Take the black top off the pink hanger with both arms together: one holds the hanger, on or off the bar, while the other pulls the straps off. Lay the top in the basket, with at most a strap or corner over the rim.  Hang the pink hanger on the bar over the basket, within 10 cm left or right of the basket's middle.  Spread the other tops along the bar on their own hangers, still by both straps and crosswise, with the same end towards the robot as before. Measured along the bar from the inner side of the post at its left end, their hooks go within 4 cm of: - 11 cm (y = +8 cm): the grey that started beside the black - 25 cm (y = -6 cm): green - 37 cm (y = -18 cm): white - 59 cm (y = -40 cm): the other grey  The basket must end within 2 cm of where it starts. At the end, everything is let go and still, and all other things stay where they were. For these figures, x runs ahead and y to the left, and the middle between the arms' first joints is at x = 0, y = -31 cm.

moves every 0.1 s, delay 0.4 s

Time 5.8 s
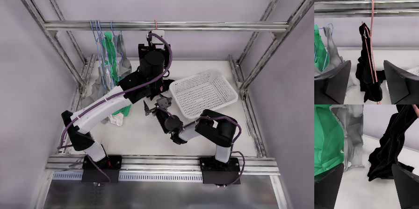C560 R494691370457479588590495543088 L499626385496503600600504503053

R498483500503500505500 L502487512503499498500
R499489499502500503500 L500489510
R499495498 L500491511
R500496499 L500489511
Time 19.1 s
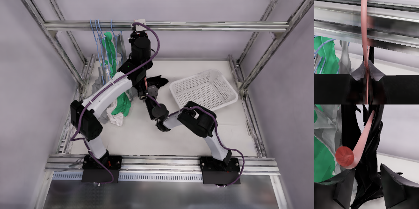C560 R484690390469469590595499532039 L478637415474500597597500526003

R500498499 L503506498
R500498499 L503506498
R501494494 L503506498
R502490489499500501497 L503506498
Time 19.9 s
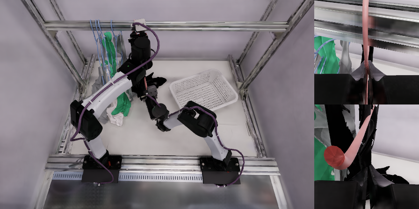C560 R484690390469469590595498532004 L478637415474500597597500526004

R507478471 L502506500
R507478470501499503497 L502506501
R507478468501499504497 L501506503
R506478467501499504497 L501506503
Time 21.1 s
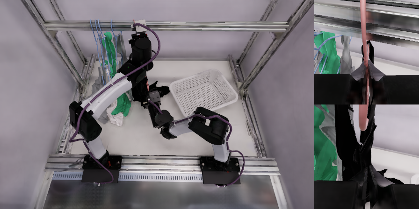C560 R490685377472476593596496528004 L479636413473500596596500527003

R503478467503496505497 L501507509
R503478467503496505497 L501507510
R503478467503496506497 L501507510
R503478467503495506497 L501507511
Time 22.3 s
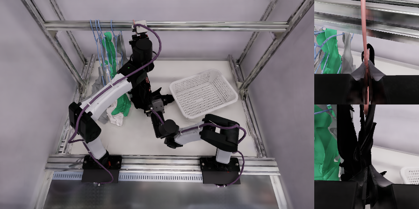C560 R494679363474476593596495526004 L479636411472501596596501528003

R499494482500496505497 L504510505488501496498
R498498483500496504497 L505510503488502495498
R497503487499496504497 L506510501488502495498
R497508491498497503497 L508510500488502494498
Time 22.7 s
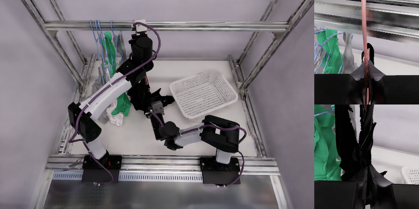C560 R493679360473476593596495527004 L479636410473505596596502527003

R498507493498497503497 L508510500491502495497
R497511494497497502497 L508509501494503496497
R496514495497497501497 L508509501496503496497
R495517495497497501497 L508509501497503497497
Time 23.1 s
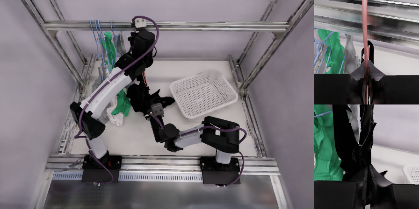C560 R493679358472476593596496528004 L478636409472516595596504528003

R496516495497497501497 L509508501497503497497
R496516495497497501497 L509508502497503497497
R496514495497497501497 L509508501497503497497
R495515496497497501497 L509508502497503497497
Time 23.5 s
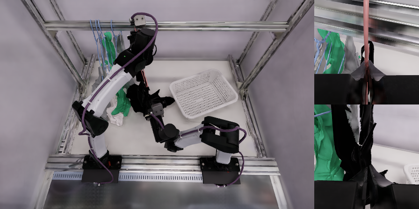C560 R492680358472476593596497528004 L478636409471520594596503529004

R495516496497497501497 L509508502497503497497
R496514496497498501497 L509508502497503497497
R497511496498498500497 L510508502497503497497
R498508495 L510508502498503497497
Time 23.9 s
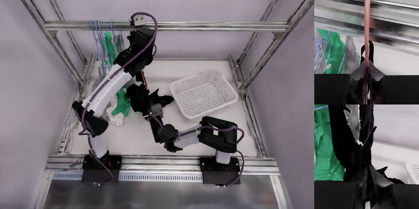C560 R492682358472478593596497528004 L478636409472520594596503528004

R498506495 L509509502498502497497
R498505495 L509509502498502498497
R498505495499497501497 L509509502498502498497
R498504495 L509508502498502498497
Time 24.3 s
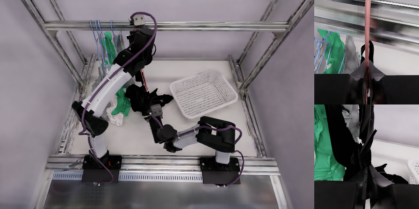C560 R491685358472480594596498528004 L478636409472521594596503528004

R498504495 L509509502498502498497
R497502496 L509509502498502498497
R497501496 L509509502498502498497
R497500496 L509509502498502498497
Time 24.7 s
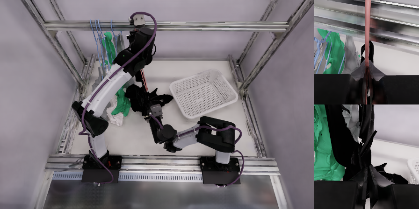C560 R492685358472480594596498528004 L478636409472521594596503528004

R497499497 L509509503498502498497
R497498497 L509509503498502498497
R497498497 L509509503498502498497
R497498498 L509509503498502498497
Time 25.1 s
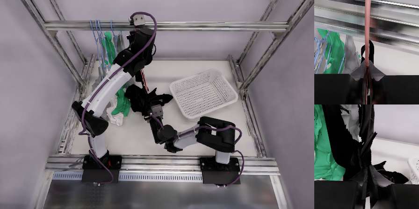C560 R492686358472481594596499529004 L478636409472521594596503528004

R497498498 L509509503498502498497
R498498499 L509509503498502498497
R498498499 L510509503498502498497
R498498499 L509509503498502498497
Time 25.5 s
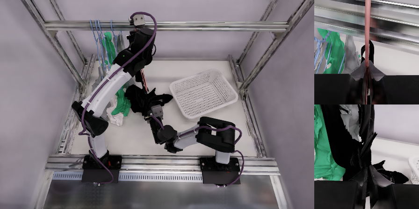C560 R492687358471481594596499529004 L478636409472521594596503528004

R498498499 L509509503498502498497
R498498500 L510509503498502498497
R499498500 L510509503498502498497
R499498500 L510509503498502498497
R499498500 L510509503498502498497
R499498500 L510509503498502497497
R499499508 L510509503498502497497
R499500515 L510509503498502497497
R499500523501499501497 L510509504498503497497
R500501530 L511509504498503497497
R501500533502499501497 L511509503498503497497
R503499537502500502497 L513508502498503497497
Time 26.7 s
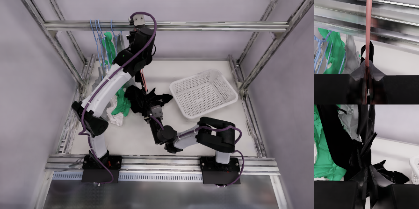C560 R491687357470481593595498531004 L478636409472521594596503528004

R507496538503499502497 L514507500498503497497
R510493539503499503497 L513506499498504498497
R513491541504498504497 L513505498498504498497
R515489541505497504497 L514504496498504498497
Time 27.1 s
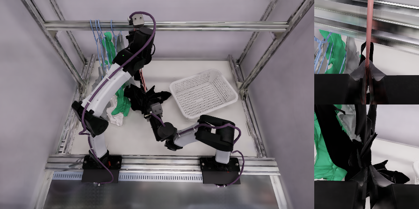C560 R490688361465480592594498535004 L476637410471521593596503529004

R516487540505498505497 L515504495498505499497
R516485539505499506497 L514504495498505500497
R513482539505501507497 L513504494497505501497
R511480541505503508497 L512505494497505502497
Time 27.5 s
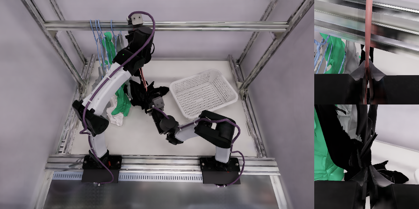C560 R491688370460479589592496540004 L476637411470521593595501531004

R508478544505505508497 L512504494497504502497
R507477545505506508497 L512505494497504502497
R507477544505506508498 L511504494497504503497
R508477543504506507497 L511504494497504503497
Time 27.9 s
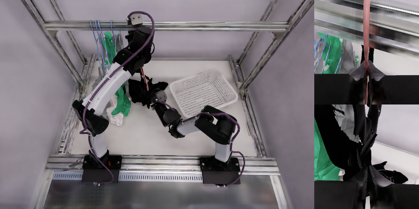C560 R492690378453479586588495547004 L476637412471521593595498530004

R508479542503506507497 L511505494497504503497
R508481541502507506497 L511504494497504503497
R508485540501507505498 L511504494497504503497
R508488540500507504497 L511504494497504503497
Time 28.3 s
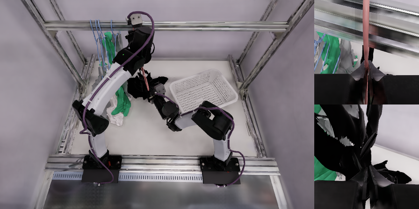C560 R490689387452478585588496548004 L477637412471521593595497530004

R509490539499506503497 L511504494497504503497
R509491540499506503497 L511505494497504503497
R511491532500506503497 L511504494497504503497
R512490525501507504497 L511505494497504503497
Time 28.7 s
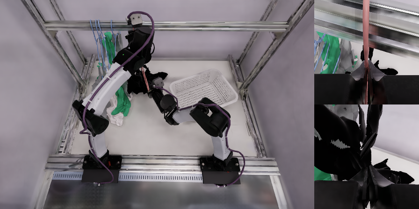C560 R488688395452478585587497549004 L477637412471521593595497530004

R521490519501508503497 L511504494497504503497
R529488518501510503497 L511504494497504503497
R535486518501511503497 L511504494497504503497
R538483516501511503497 L511504494497504503497
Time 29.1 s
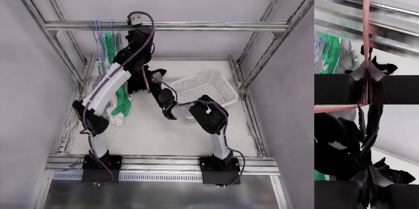C560 R486688401451480585587497550004 L477637411471521593595497530004

R543481513501513503497 L511504494497505503497
R547476512501514504497 L511504494497504503497
R549473511501516505497 L511504494497504503497
R548471510502517505497 L511504494497504503497
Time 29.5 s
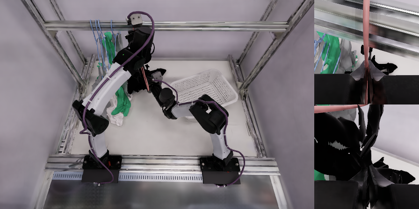C560 R486688402449480584586497551004 L477637411471521593595498530004

R546470510503518506497 L511504494497504503497
R543471513504518507497 L510504495497504503497
R543469514505519508497 L509504495497504503497
R543468514505520508497 L508504496497504503497
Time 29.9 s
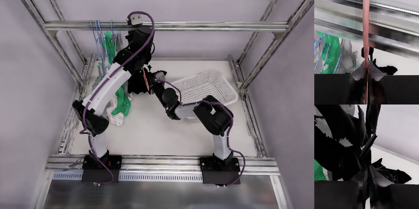C560 R490688400449483584586496552004 L477637411471521593595498530004

R545466513506521508497 L508504496497504503497
R546465512506521508497 L508504496497504503497
R547463512506522509497 L507504496497504503497
R546463513506521510497 L507504497497503503497
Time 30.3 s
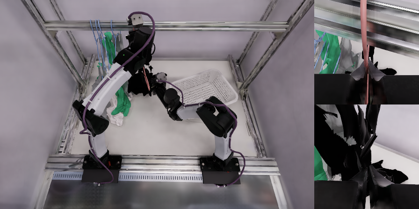C560 R492689398448486584586495551004 L477637411471521593595498530003

R544463515506521510497 L506504497497503503497
R542463516506520511497 L506504497497503503497
R541463517507520511497 L506504497497503503497
R541463517507520511497 L506504498497503503497
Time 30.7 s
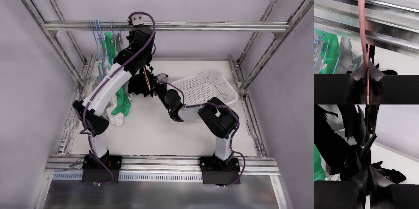C560 R494689397450487585586493550004 L478637411472521594596498529003

R541463517507520511498 L506504498497503503497
R540463517507519511497 L506504498497503503497
R538465516506518511498 L506504498497503503497
R535468516506518511497 L505504498497503504498
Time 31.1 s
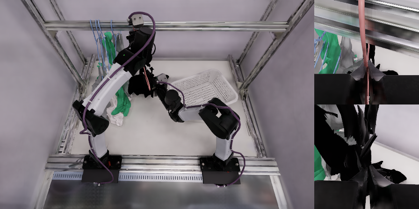C560 R494689396450487586587493549004 L478637411472521594596498529003

R531475514505517510497 L505504497497503504497
R527482513504516509497 L503504496497503505498
R524485512503514508497 L501505496497502506497
R522487511503513507497 L500505496496501507497
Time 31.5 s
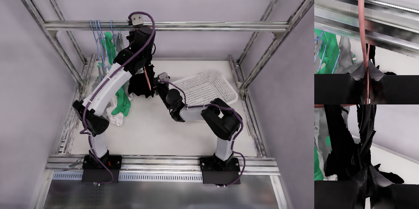C560 R496685397452485587588493547004 L478637411473521594596496529003

R519490509502511506496 L497506496496501507497
R516493507501510505496 L496506496496500508497
R513496507500509504495 L495506496496500508497
R511499506499507503495 L493506495495499509498
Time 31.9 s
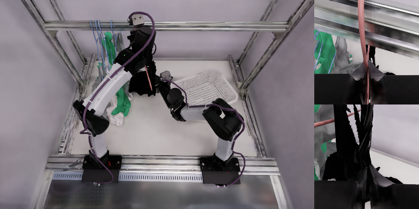C560 R499682398457481588590495543005 L480637411475521595596493527003

R508501505499506502495 L492507495495498509497
R507502504498505501495 L490507495495498510498
R506503504498504501495 L490507495495498510497
R505503504498504500494 L490507495495498510498
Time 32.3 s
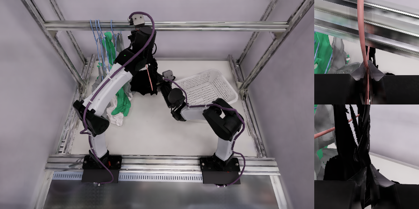C560 R501679399462478590592497539006 L482636411477521595596491525003

R505503504498504500494 L490507495495498510497
R505504504498503500495 L490507495495498510498
R498505506498502500494 L490507495495498510497
R491507508498500500494 L490507495495498510498
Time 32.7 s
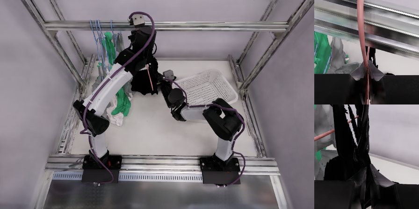C560 R502679399463477590593498537007 L482636411478521595596490525003

R485509510498499500494 L490507495495498511497
R479511512498497500494 L490507495495498511497
R474515513498496500494 L490507494495498511497
R471518512497494499494 L490507493494498511497
R470520512497493498494 L490507492494498511497
R469523512496492496494 L490507492494498511497
R470526513495492496494 L490507492494498511497
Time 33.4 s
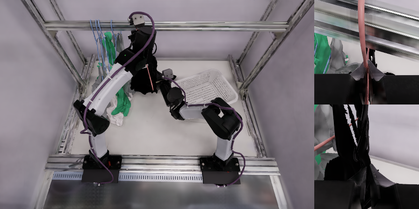C560 R501678401464475590593499537007 L482636412478520595596490525003

R471530515495491495494 L490506492494498510497
R471533516494491494495 L490506492494498510497
R472537516493491492495 L490506492494498510497
R472540517492491491495 L490506492495498510497
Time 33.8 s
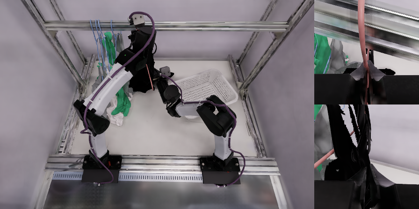C560 R497676405465472590593502536007 L482637412477520595596490525003

R471541520492491490495 L491506491495499510497
R471543521491491490495 L493506491495499509497
R471548521490491489495 L494506491495499508497
R475552516489492488495 L494505490495499508497
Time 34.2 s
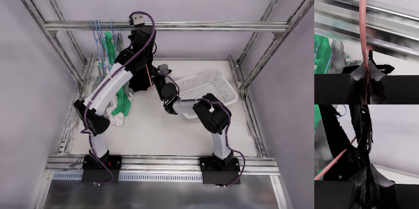C560 R494675409465468588593504538006 L481637412477520595596491525003

R478554512488493487495 L495505490495499507497
R486552508487494486495 L496505490496499507497
R492550508487495486495 L496505490496499507497
R497548508487496486495 L496505490496499506497
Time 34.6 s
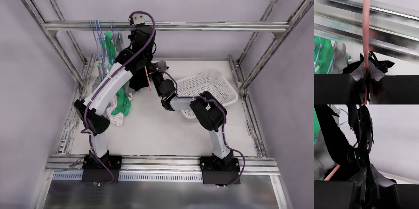C560 R490673414464464586592505540006 L481637413476520595596494526004

R502546508487498487495 L496505490496499506497
R507543506487499487495 L495505490496499506497
R512541504486501487495 L495505490495499507497
R515538501486502487495 L495505490495499507497
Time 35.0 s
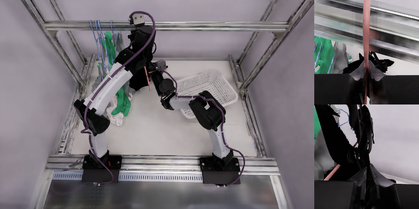C560 R490673415464464586591505541006 L481637413476520595596494526004

R514535499487503488495 L493504490496498507497
R513533498487503489495 L491504490496497507497
R509532500488503489495 L489504491496497508497
R509531500489504490495 L487504491496496508497
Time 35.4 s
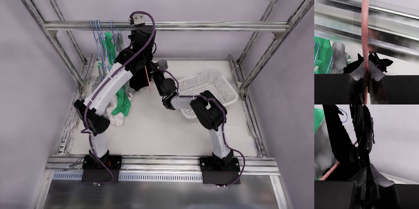C560 R492673415464465586591504540006 L481637413477521595597493524004

R509529499489504491495 L486504492496496508497
R510528498489505491495 L486504492496496508497
R511527497489505491495 L485504492496496508497
R511525497490506491495 L484504492496495508497
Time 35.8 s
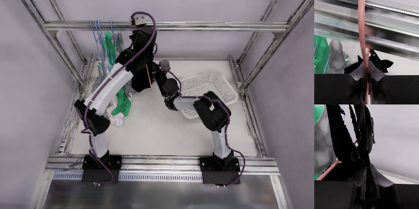C560 R495673414464467587592503540006 L483637412479521595597493523004

R510525498491505492495 L483504493496495508497
R508525499491505492495 L483504492496495509497
R506525500491504493495 L482504492496494509497
R505525500491504493495 L482504492496494509497
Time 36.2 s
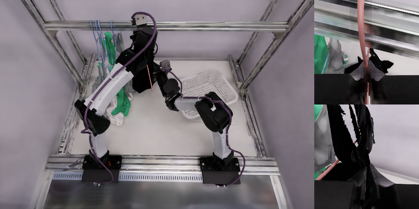C560 R496673413464469588592503539006 L484637412480521596597492522004

R505525500491504493495 L481504493496494509497
R505525500491504493495 L481504493496494509497
R505525500491504493495 L481504493496494509497
R505525500491504493495 L482504492496494509497
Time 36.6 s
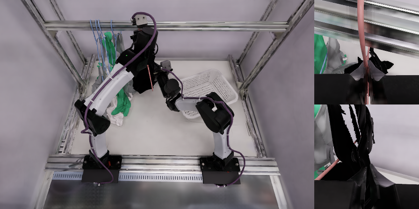C560 R497673412465469588593502538006 L485637412481521596597492521004

R505525500491504493495 L481504493496494509497
R505525500491504493495 L482504493496494509497
R505525500491504493495 L481503493496494509497
R501528501491504493495 L483503492494497509497
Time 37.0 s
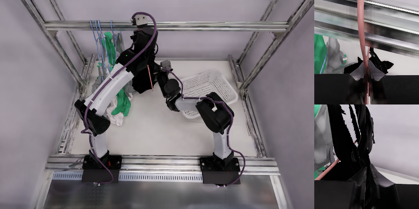C560 R497673412465469588593502538006 L485637412481521596597492521004

R497533502491504493495 L485502491491499508497
R493536504491504492495 L487502490489501508497
R489540505490504492495 L488502490487502507497
R485545507490503491495 L488502490487503507497
R481550509489502491495 L489502490486504506497
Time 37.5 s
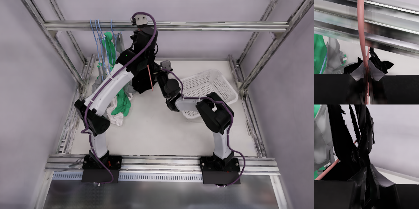C560 R497673412465469588593502538006 L485637412481522596597492521004

R478554512489501490495 L488503490489503506497
R477557514488501488495 L487504489492502505497
R477560516486500487495 L487504488494501505497
R477561518486500486495 L488501487495501504497
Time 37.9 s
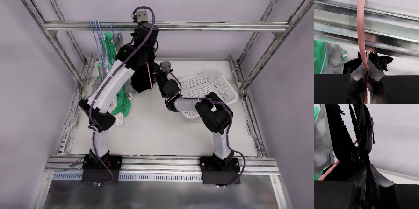C560 R497672412468467589594505535006 L486637411485529595598495518004

R478561520485500485495 L487498485495501504497
R478563522485500485495 L487498485495501504497
R479566523484501484495 L488497485495501504497
R480568524483501484495 L489497484496501504497
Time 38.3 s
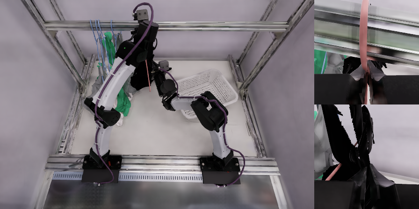C560 R495672415472465589594507533006 L485638413485533593599496517004

R483568520483500484495 L490497483496501504497
R486569516482500483495 L491497483496501504497
R488570513482499482495 L491496482496501504497
R488571512482499482495 L491496481496502504497
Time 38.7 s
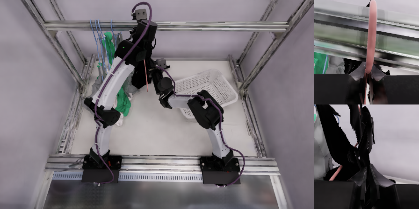C560 R492672419473463589594508532006 L484638413485533593598497517004

R488570512482499482495 L491496481496501504497
R488570512482499482495 L491496481496501504497
R488570512482499482495 L491496481496501504497
R487570512482499482495 L491496481496501504497
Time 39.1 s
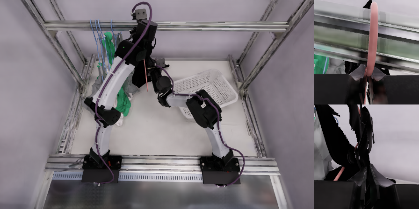C560 R491671420475463589595509531006 L484638414484533593598497518004

R487571511482499482495 L491496481496501504497
R488571511482499482495 L491496481496501504497
R488571511482499482495 L491496481496501504497
R487571511482498482495 L491496481496501504497
R487571511482498482495 L491496481496501504497
R500500500500500500495 L500500500500500500497
hold
L500500500
R498503500
R496504500 L497500500
R495505500 L497500500
R495504500 L497500500
R495510496498498496495 L497500500
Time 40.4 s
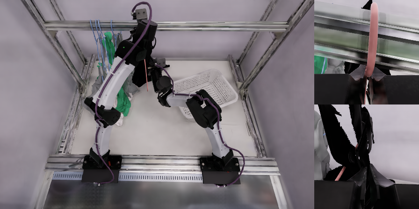C560 R492671421477462590595510529006 L485638414486533593599496516004

R493515493497498494495 L496500499
R493520490496498492495 L496499499
R492525487495498490495 L496499499
R491528484494497488495 L496499499
R489531482493497487495 L496499500
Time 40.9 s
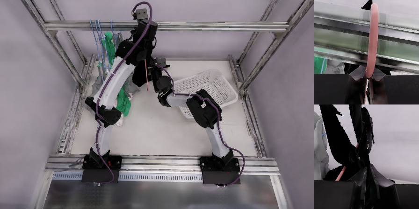C560 R493671421477462590595510528006 L485638414486533593599496516004

R488533480493496487495 L496499500
R486534478492496486495 L495499500
R487534475492495487495 L494499501
R487534472492494488495 L493499502
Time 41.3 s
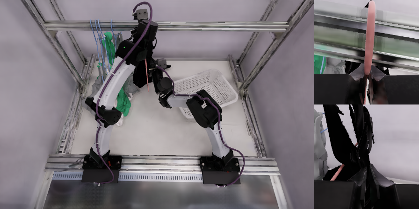C560 R494673420477462590596508528006 L486638414487534593599496515004

R487534470492492489495 L492500503500497502497
R486533468493492490495 L491500504500497502497
R485530468494491491495 L490500505501497501497
R486525468495491492495 L490501505501496502497
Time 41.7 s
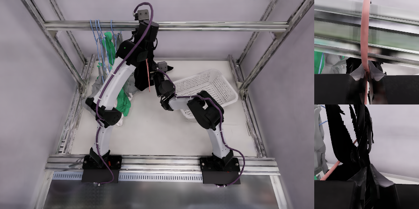C560 R496676416477465591596505527006 L487638413488534593599496514004

R487521467495491493496 L491501505501496502497
R487518466496490493496 L490500505501497502497
R487516465497490494496 L490500505501497502497
R487514465498490495496 L490501505500497502497
